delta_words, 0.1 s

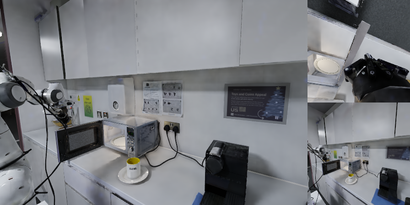R -690 320 1096, 3 99 17, -97 -1 24, 0. Camera 574, 0 13 99, 100 2 0

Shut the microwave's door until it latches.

R right 6 down 13 away 3 cw 1 tipright 1 close 1
